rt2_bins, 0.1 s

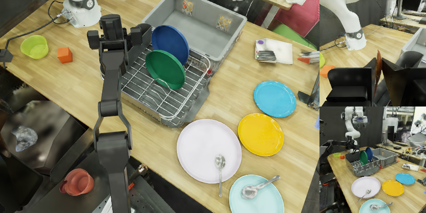R 544 459 211, 63 66 -42, 69 -72 -9, 7. Camera 152 -9 799, 34 24 -91, 55 -84 -1

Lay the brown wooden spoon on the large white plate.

0 129 128 132 130 124 127 255
